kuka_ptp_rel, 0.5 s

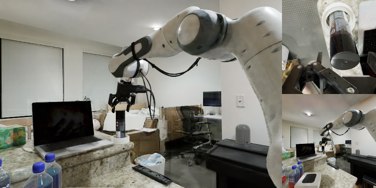R joints -17 26 6 -79 -3 126 3, 767 -167 282, 35 -9 -93, 22 98 -1, 82. Camera 23 399 365, 72 -70 1, -70 -72 -1

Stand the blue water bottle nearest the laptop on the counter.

PTP_REL {A1 2.34, A2 -7.90, A3 0.80, A4 -11.21, A5 -0.48, A6 1.49, A7 3.94}
GRIP(81.7)
